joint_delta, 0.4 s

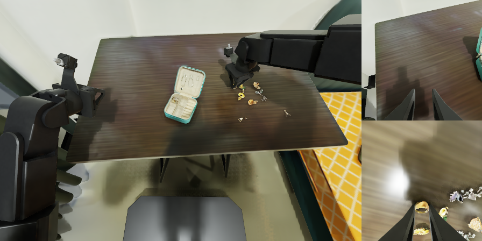R joints -74 25 103 -62 -92 -13 64, 657 -183 14, 0 0 -100, 42 -91 0, 20. L joints -1 -20 10 119 29 -12 -65, 518 266 126, 79 -21 -57, -26 -97 0, 24. Torso joints 100. Base. Camera 218 26 486, 50 0 -86, 1 -100 0

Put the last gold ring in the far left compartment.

R452523500386501436539490 L500500500500500500500501 B500500500
